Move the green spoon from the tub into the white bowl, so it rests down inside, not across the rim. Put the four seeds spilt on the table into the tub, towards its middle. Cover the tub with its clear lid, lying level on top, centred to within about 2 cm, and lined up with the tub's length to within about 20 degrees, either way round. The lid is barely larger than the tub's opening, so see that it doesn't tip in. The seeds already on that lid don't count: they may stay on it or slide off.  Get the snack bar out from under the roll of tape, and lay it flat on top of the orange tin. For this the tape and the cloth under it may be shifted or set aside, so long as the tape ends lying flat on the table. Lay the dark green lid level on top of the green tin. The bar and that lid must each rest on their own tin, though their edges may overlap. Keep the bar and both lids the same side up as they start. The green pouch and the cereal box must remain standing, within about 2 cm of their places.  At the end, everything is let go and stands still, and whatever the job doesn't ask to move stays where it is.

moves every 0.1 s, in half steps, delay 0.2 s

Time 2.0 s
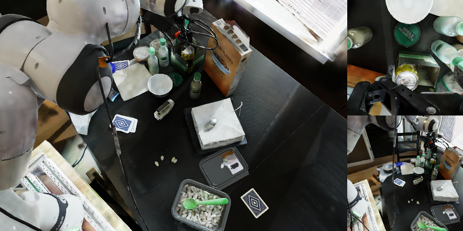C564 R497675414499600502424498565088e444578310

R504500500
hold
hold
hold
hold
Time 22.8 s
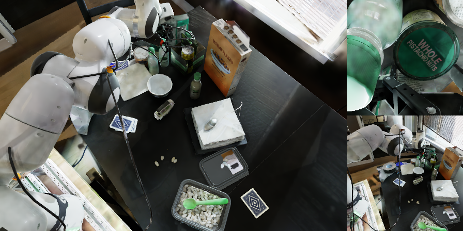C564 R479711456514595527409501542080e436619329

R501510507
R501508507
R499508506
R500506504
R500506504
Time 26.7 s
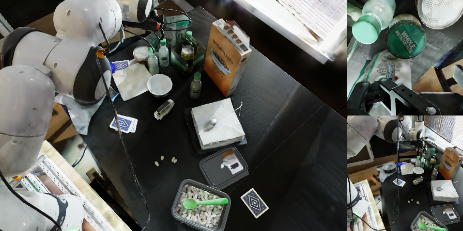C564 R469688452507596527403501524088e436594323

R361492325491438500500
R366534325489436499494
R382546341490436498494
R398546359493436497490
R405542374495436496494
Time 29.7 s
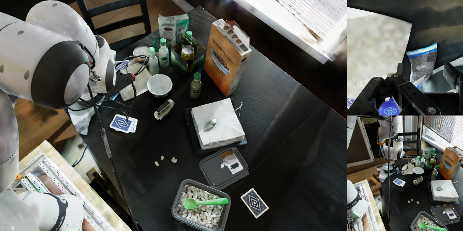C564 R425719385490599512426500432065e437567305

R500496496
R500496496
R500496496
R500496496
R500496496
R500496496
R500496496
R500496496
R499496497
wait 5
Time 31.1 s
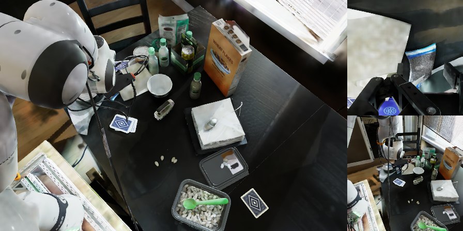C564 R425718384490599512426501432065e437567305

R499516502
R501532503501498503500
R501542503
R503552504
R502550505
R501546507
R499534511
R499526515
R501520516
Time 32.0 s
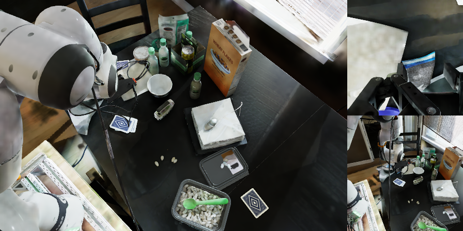C564 R425723382488599512426499432065e439570307

R503518517
R504518515
R502518514
R500516513
R499512511
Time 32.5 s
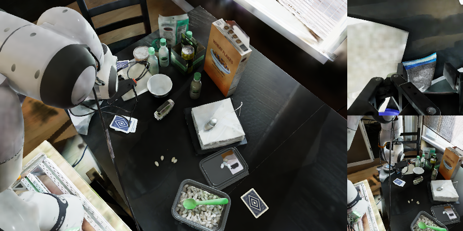C564 R425724383489599512427500432065e439571308

R499508506
hold
hold
R501496498
R501496498
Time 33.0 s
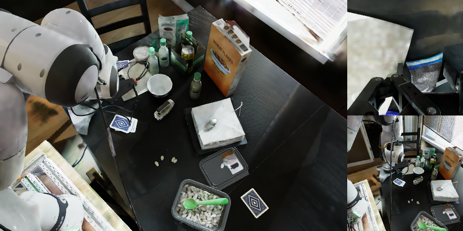C564 R424727385489599512427500432065e439573310

R502496496
R502496496
R502496496
R502496496
R502496496
R502496496
R502496496
R502496496
R500496496
R500496496
R500498496
R500498496
R499498497498500499491
R498500499498500499491
R498500499500500500484
R498500499500500500491
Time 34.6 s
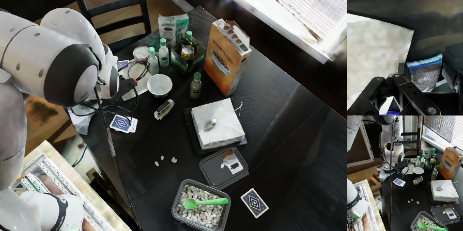C564 R425726384489599512427500432058e439572309

R498500499500500500483
R497502501500500500488
R497502501500500500460
R497502501500500500460
R497502501500500500460
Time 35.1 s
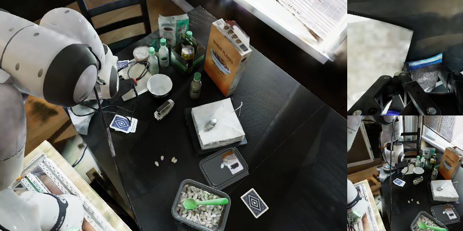C564 R425726384489599512427500432048e438572309

R497502501
R497502501
R497502501
R513494495
R527486489
R552484487
R575482486
R592480488
R595478489
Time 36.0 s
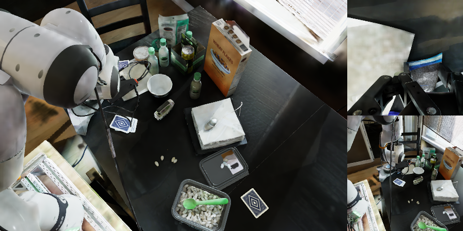C564 R427725384489599512426500432048e440572308

R578442499
R558408507
R532382517
R517368519
R505392522497512501490
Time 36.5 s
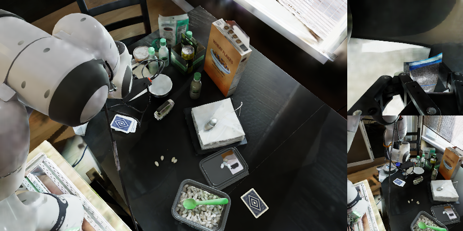C564 R440721382490599513426501433048e446569301

R500420524499528502490
R498456528500542504490
R495478533500552504490
R495490540502558505490
R496494551503562504490
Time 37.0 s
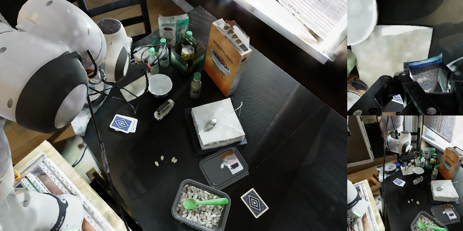C564 R442703388492599515420502440048e441560294

R500492557505562504490
R501490560505562503490
R502490561507562503490
R502492561507562503490
R500494562507562503490
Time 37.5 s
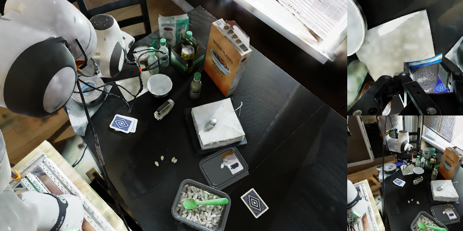C564 R441702395497598518403501477048e435561299

R500496562506564501490
R499498564506564501490
R498500565506562501490
R500504566505562503490
R503508565505562503490
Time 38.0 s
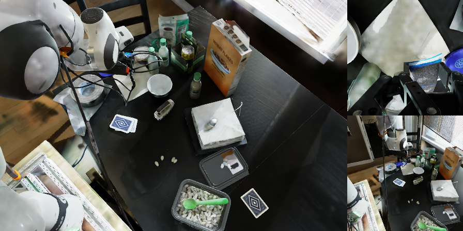C564 R440700404505598521401502515048e427561305

R504514566504562502490
R503516563504562502490
R503516563502562501490
R503516563503562499490
R505518564501562498490
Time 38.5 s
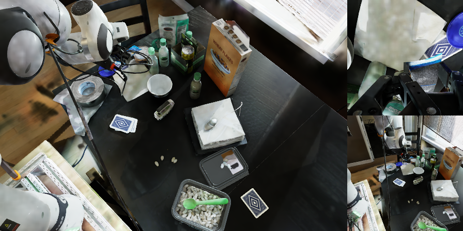C564 R439699414514596523414500551048e418564310

R505518564501562498490
R507520565501562498490
R509522566501562498490
R510524564499562497490
R510526564499562497490
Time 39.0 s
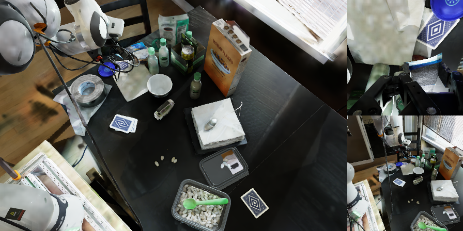C564 R439699423523595518440499580048e410570317

R512528563499560497490
R512528563499560497490
R516532560498560499490
R519534559497560501490
R524538553496560503490
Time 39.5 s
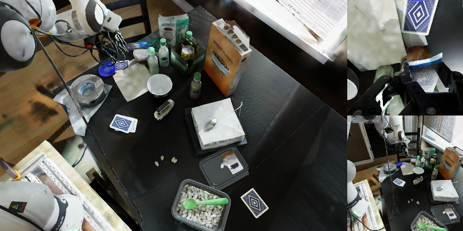C564 R440699432531595509475499597048e405579323

R528540548497560505490
R531544539498558510490
R533546529499554513490
R523542522499536513490
R514536518498520510490
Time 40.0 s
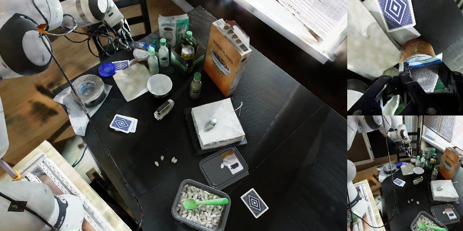C564 R445701438532595497513499599048e405593330

R501528512498508508490
R492524507498504508490
R489520504496502509490
R488520501496502509490
R492518503497500507490
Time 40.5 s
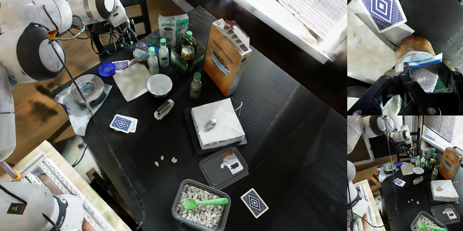C564 R449704440531595494524498597048e408600332

R497512505
R500506504
hold
hold
R498496499
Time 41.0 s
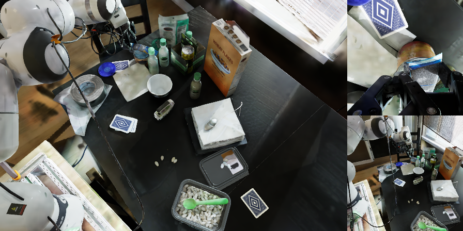C564 R448707440527596492526501597048e408604333

R497496496
R497498496
R498498495
R500498496
R500498496
R500498496
R500498496
R500498496
R500498496
R500498496
R500498496
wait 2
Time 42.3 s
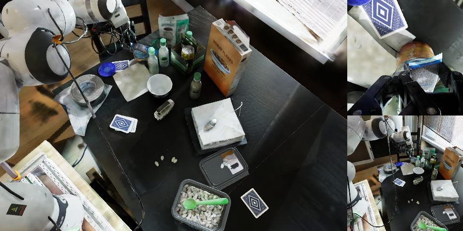C564 R448707440527596492525501597048e409604333

hold
hold
hold
hold
hold
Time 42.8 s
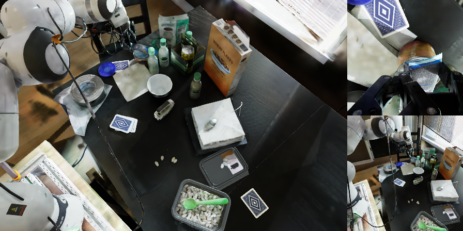C564 R448706439526596492525501597048e409603333

R500500504
R502510505
R504520506
R502526505
R503530504
R502528505
R504522506
R504514506503500499514
R505510509503500499511
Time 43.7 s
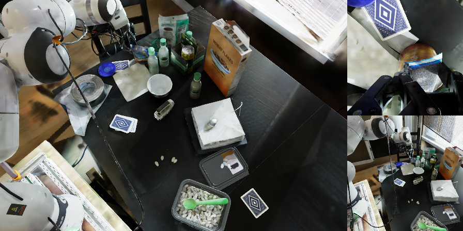C564 R447708439526596491525502597048e409604333

R504510506503500499517
R504510506501502498510
R505508504
R505506504
R504502506
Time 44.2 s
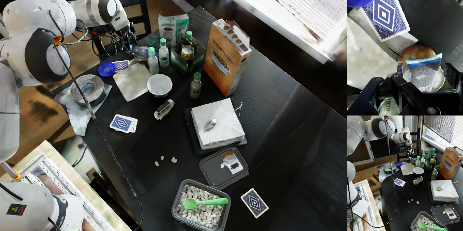C564 R447710439526596492525501597064e409605333

R504500506
R505498504
R505498503
R504498500
hold
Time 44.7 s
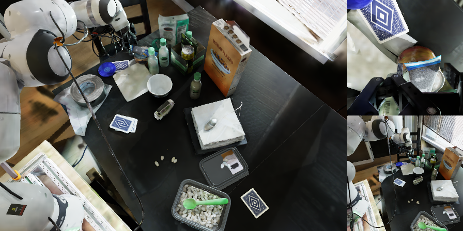C564 R447710440527596493525500597064e409606333

hold
R500500496
R500498496
R499498497
R499498497
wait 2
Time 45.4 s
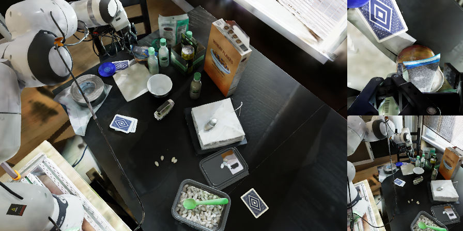C564 R448710440527596492526500597064e409606333

hold
R499472497
R500446496
R510438456501496503500
R510442436
R517450384499492506500
R508464389499490506500
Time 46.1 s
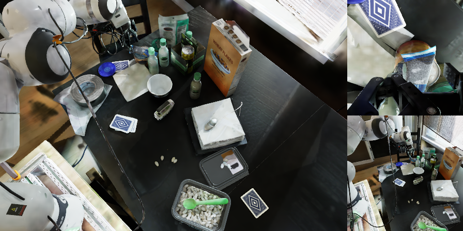C564 R449706440528596493526500597064e409602332

R515470346500488509500
R518472312501486512500
R531474283502484514500
R536474263501484516500
R546478250502484519478
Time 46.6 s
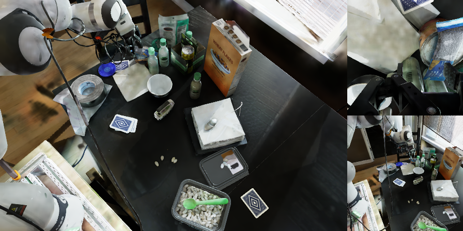C564 R455702426526596494523500597064e409585326

R554478252504484520478
R563480256506484520473
R567480262508484521484
R567482271508486521493
R568484280510486522500
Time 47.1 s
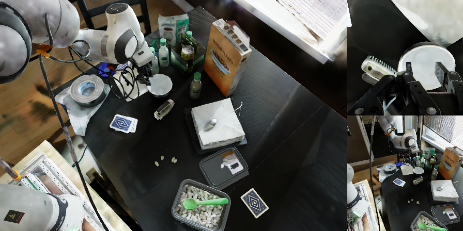C564 R473701384518598494515503599037e418562308

R568486289510488522500
R572490295511488523500
R574494300510488520500
R578496305511488519500
R580498310509488518500
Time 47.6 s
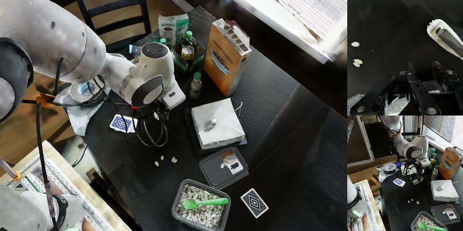C564 R492701343505600495509504600034e429553290

R579502312509488518500
R580502315507488519500
R584504316507488519500
R588506322505488518500
R592512327506488516500
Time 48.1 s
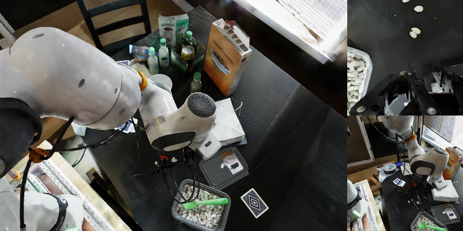C564 R511702305494600497502503600034e440552278

R583518351505490513500
R574520371505492513500
R556518409504492511500
R542516438504494506500
R524512472505496504500
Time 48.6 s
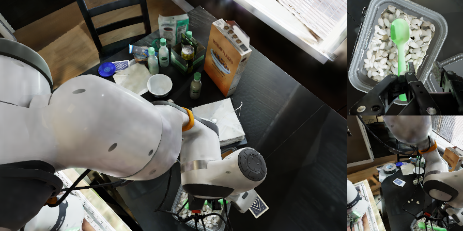C564 R526703273485599497496502600034e450555270

R511508492
R503504504
R500502504
R497500505
R496500503
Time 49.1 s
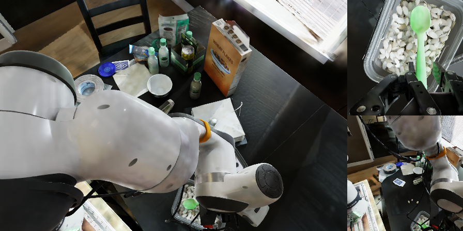C564 R531704267483598496494503600034e455559269

hold
hold
hold
hold
hold
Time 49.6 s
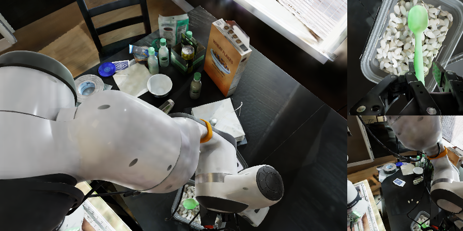C564 R531704267483598499494500600034e456559269

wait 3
R498516499
R501532498
R502542496
R506550496
R510544498
R511536501
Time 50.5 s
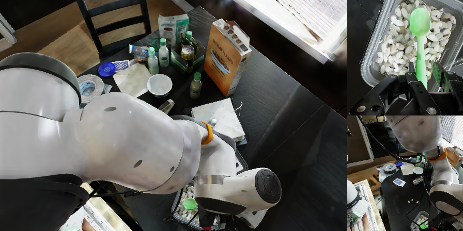C564 R530706267481598499494500600034e456560269

R514524504
R515514505
R517508506
R517504506
R517504506
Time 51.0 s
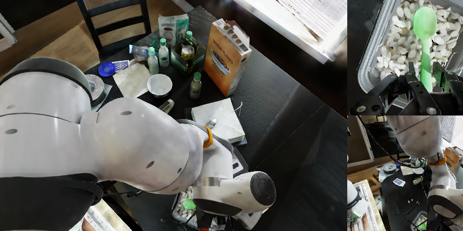C564 R529712266481598498494501600034e459562270

R514504504
R508506502
R504504502
hold
hold
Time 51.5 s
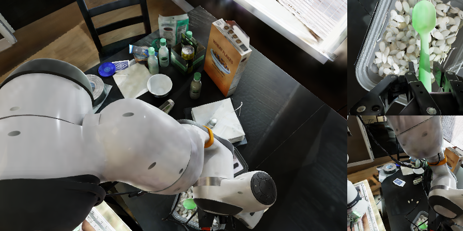C564 R531713266483598499494500600034e460563270

hold
R500498500500500500487
R500498500500500500487
R498498499500500500479
R498498499500500500489
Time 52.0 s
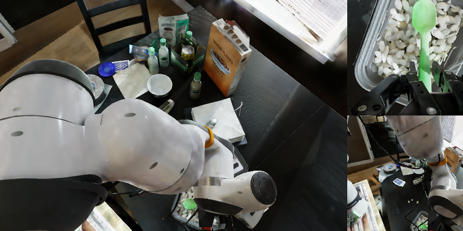C564 R531713266483598499494500600031e460563270

R498500499500500500480
R498500499500500500483
R498500499500500500483
R498500499500500500483
hold
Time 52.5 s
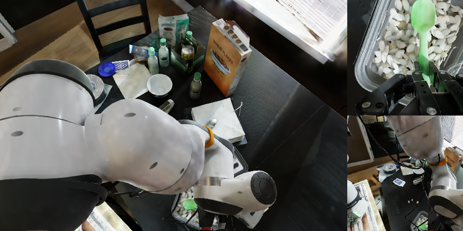C564 R531713266483599499494500600018e459563270

hold
R487472499
R477446498
R459426525500500496490
R443414551499500493490
R425424608498498486490
R415442654497498479490
R409458685497498474490
R406468697498498475490
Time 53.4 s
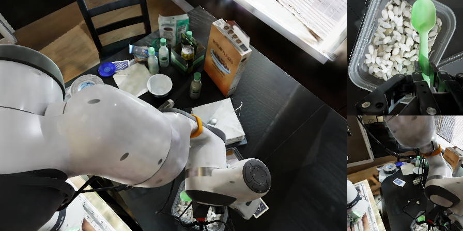C564 R527704276488599500494499600017e451556270

R410472692498500475490
R419472687498500475490
R427472684498500475490
R431474686501500474490
R436480689500502471490
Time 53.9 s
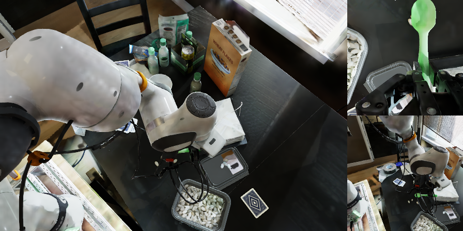C564 R513699314503600501492500600017e438551279

R440484690500502471490
R452492692499502469490
R464502695500502467490
R476514692499500464490
R484522689500500462490
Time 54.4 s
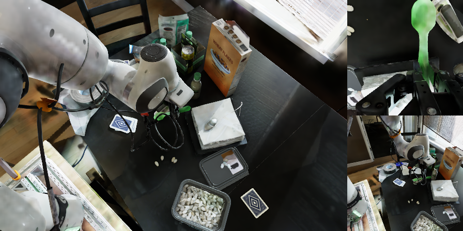C564 R500695348518598503491499600017e429551288

R494526669498500462490
R499526652500500462490
R507522618498500466490
R510516591497500472490
R517510554499502479490
